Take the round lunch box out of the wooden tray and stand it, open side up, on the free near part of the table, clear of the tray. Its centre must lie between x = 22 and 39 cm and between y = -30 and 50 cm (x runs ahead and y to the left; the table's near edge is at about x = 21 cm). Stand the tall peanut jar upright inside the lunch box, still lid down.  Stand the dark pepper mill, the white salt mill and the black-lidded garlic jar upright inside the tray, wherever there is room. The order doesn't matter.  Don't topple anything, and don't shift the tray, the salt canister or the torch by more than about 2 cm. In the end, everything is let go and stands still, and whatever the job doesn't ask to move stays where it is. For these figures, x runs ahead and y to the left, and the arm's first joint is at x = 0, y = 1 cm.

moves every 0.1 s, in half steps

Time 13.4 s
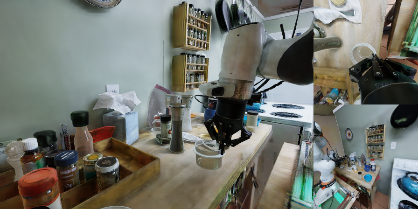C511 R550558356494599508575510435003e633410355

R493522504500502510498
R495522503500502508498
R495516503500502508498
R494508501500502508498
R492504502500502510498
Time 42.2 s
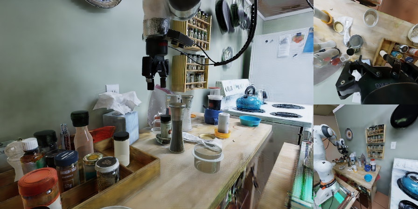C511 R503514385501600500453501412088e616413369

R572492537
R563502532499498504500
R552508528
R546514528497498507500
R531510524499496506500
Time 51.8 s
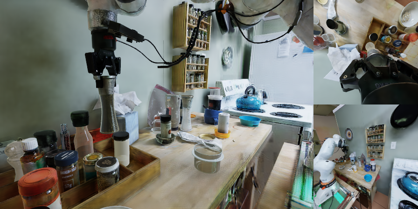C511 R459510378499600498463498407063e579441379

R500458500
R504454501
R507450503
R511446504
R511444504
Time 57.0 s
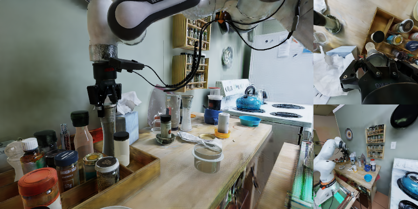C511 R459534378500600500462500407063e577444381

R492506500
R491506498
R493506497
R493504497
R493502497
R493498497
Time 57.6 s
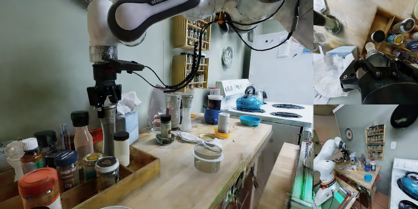C511 R458535378500600500462500408063e576445381

R493498497
R495498497
hold
hold
hold
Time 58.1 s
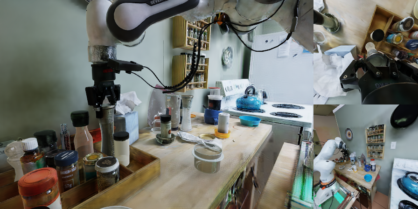C511 R457535378499600499462499408063e576445381

hold
R504500501
R504500501
R504500501
R504500501
R504500501
R504498501500500500517
R504498501500500500517
R504498501500500500517
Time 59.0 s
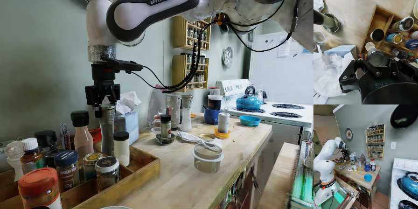C511 R457534378499600499462499408073e576445381

R504500499500500500511
R508504500
R508506498
R508506498
R508506498
R508506498
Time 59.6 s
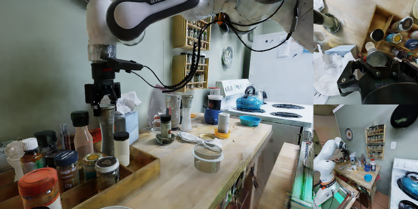C511 R457534378499600499462499408079e576445381

R506504501
hold
hold
hold
hold
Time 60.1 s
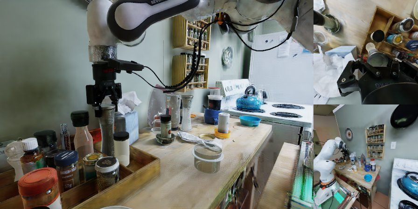C511 R458534378500600499462499408079e576445381

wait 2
R496502499
R496502499
R496502499
R496502499
R496490499
R496480499
R496460499
R498442498
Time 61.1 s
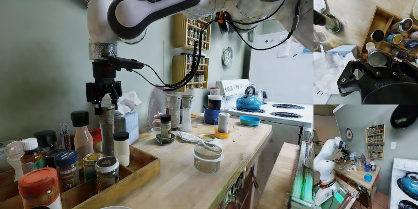C511 R458532378498600500462500408079e577444381

R500420500
R506404501
R522404510497500495500
R538408519497498495500
R554426534495496495508
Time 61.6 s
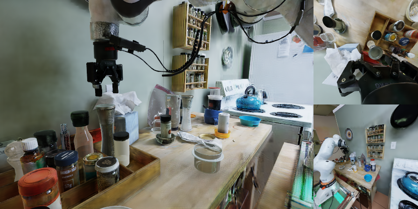C511 R459516381497600502460500409080e581438380

R568440546495492495508
R582458553495490493507
R590470556496488493500
R594482553497488495500
R594490551497486496500
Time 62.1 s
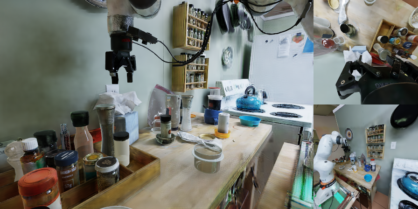C511 R471509393499600501461500408087e591430382

R588496552498484498500
R584500553496484501500
R580502554496484501500
R578502554496484501500
R576502556498484502500
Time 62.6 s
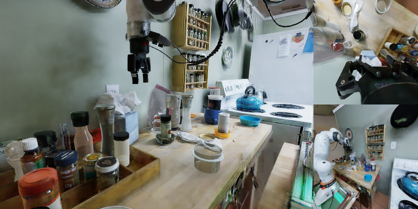C511 R486510405501600500466500406087e601422382

R574502557498484502500
R574500557499484504500
R572500557499484504500
R570498557499484504500
R570498557499484504500
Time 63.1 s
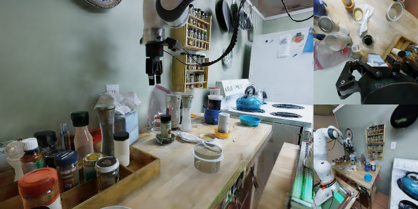C511 R500512418501600500471501404087e610418380

R568498558497484505500
R566498556497484505500
R564498557499484504500
R562500557499484504500
R560500557499484504500
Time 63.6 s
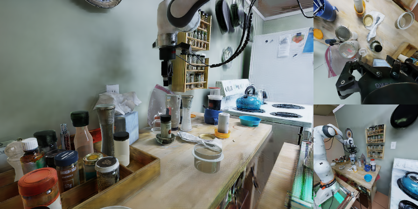C511 R515514430502600500476501403087e616415378

R558500558499482504500
R558500558497482505500
R556500558497482507500
R556502558499484506500
R554504559499486506500
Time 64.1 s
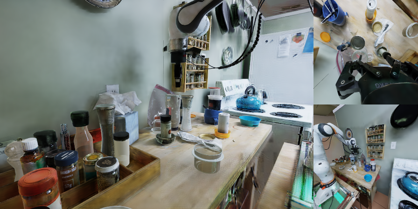C511 R528517443502600500481500402087e621413378

R534500538499488506500
R527500533499488506500
R520500531499488504500
R520500531499488504500
R511496524499490506500
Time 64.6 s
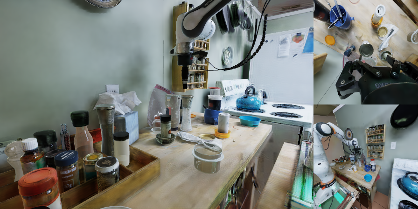C511 R537519450502600500483500402087e623413378

R507500523499490506500
R503500518499490506500
R501502516499490506500
R499502515499492506500
R496500513499492504500
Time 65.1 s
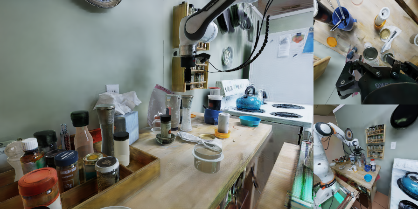C511 R541521453502600500483500401087e623413378

R494500513499492504500
R494500513499490504500
R493500514499490506500
R490498512499490506500
R485496509499492506500
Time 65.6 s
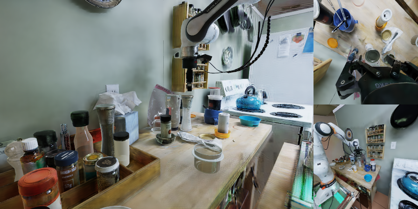C511 R543522455502600500483500401087e623413379

R483494505499492504500
R480492504499492504500
R480492504499492504500
R480492504499492504500
R480492504499492504500
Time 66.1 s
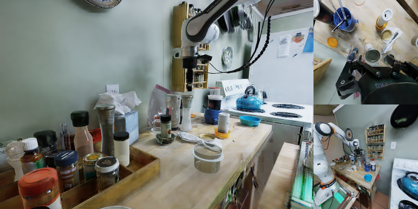C511 R543522455501600500485500401087e624413379

R482494503499494504500
R486496503
R490498502
R494502501
R496504499
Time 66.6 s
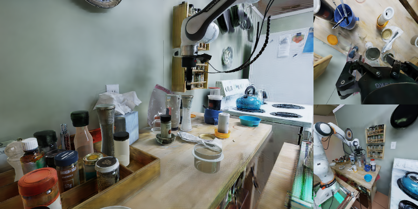C511 R541521456499600500487500401087e623413379

R496504499
R498504498
hold
hold
hold
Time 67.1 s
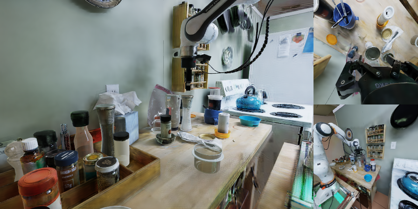C511 R541522456499600499487499401087e623413380

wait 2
R500516500
R500534502
R498550502
R500560502
R502548500
R506542499
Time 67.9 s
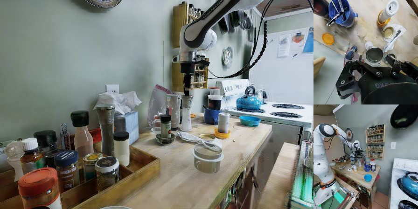C511 R540529456499600498487497401087e621415383

R508536498
R510532498
R510530498
R510528498505502497500
R512526500505502497500
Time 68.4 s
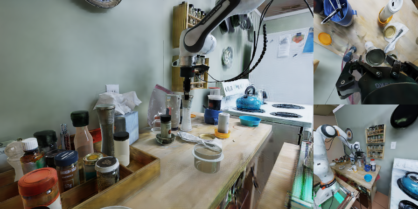C511 R539534456498600497487497401087e620416385

R512526500505500497500
R512524500505500497500
R512518500505500495500
R513514502505500495500
R513508502507502496500
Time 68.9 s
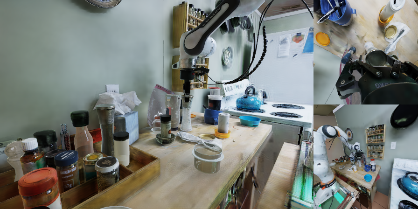C511 R539537456498600497487496401087e619416386

R511506502507502496500
R511506502507502496460
R512506500505502495460
R512504498505502497460
R508502498504502497460
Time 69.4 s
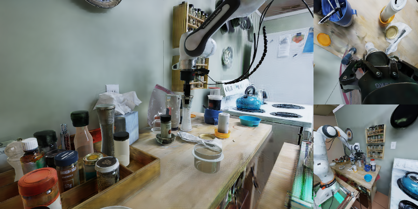C511 R540538456499600499487499401065e619416386

R506498501502500500460
R506498501502500500460
R506498501500500500460
R507498503500500500460
R507498503
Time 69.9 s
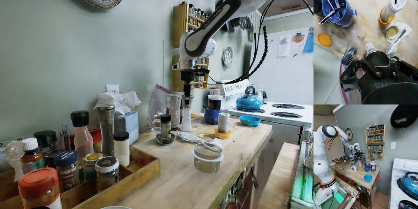C511 R540538455499600499487499401063e619416386

R507498503
R505498503
R504498501
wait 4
R502486500
R506474499
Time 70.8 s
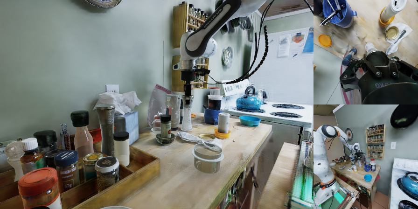C511 R541538456500600500486499401063e620416385

R514454497
R517432493
R513412473
R509398453
R499398433
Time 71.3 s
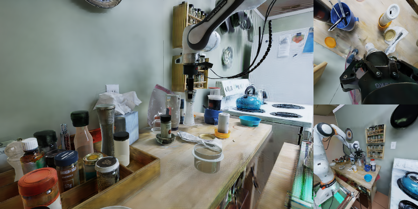C511 R544528455500600501486501401063e623413380

R492402418
R481412406
R478420400
R474426399
R474430399
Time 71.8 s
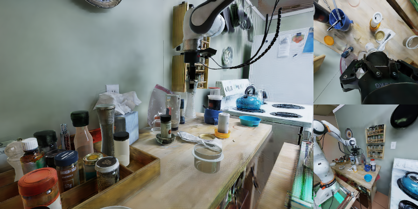C511 R542515442500600501488501401063e629410368

R472432400
R470434400
R468434400
R464436399
R462438399
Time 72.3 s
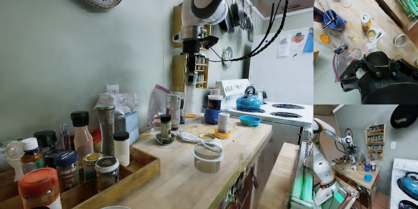C511 R537507426500600501488501401063e633410360

R458440400
R452444401
R446446403
R438450402
R432454403
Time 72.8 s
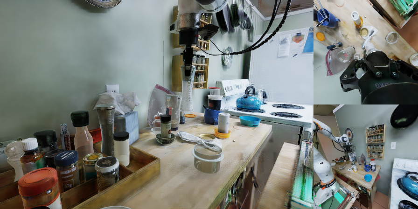C511 R531501411500600502488502401063e635410355

R426460404494502499490
R424464405494502499490
R420470406494502499490
R417474408492502500490
R417478410491502498490
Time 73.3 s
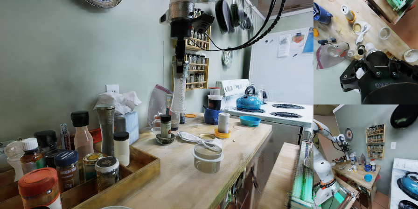C511 R520498395499600502489502401063e633410355

R416480413493502497490
R416480415493502497490
R416480415495502497490
R416480415495502497490
R416480415495502497490
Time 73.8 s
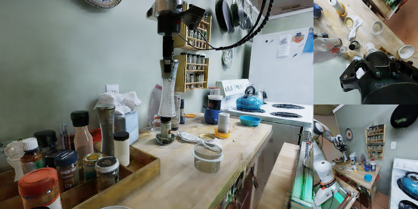C511 R509498380498600502489501401063e626411359

R416484415495502495490
R416486415495502495490
R416490415495502495490
R416492417495504497490
R435490439493504497490
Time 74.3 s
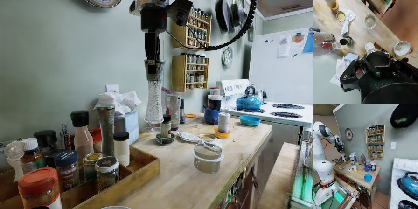C511 R497500366499600502489502401063e617413364

R440494445493504497490
R446494452495504497490
R448496451495504497490
R457492458495502497490
R464496464495502497490
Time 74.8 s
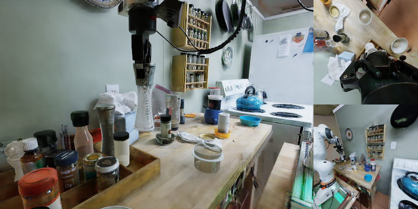C511 R491503359499600501489501401063e610416368

R470498473495504497490
R473500477
R473500477
R473498477
R473496477
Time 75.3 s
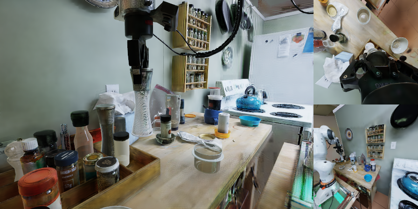C511 R489506357500600501489501401063e607417369

R471496477
R471496479
R472492481
R472488483
R473484485
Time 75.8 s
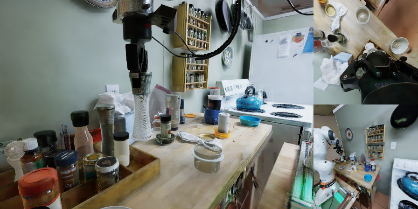C511 R489508356501600501489501401063e605418370

R473482487
R475480487
R475482487
R479484488
R486490493
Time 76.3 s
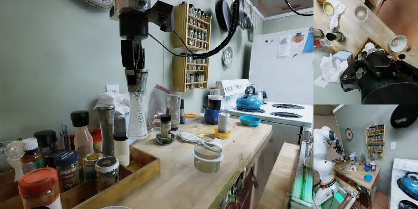C511 R486506354499600499487499401063e604419370

R495494497
hold
R506500501
R508500500
R506498501
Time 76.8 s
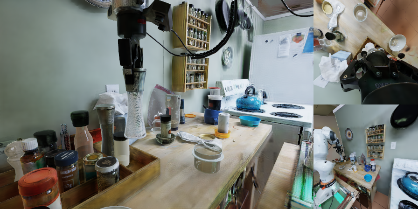C511 R485506354500600499487499401063e603419371

R504498501
R504498501
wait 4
R498504498
R493508495
R495522495
R495534495
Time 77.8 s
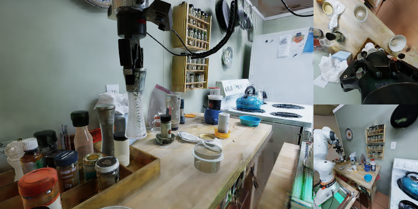C511 R485506353500600499487499401063e602420371

R491556498
R488576502
R484586503
R484592501
R485580499
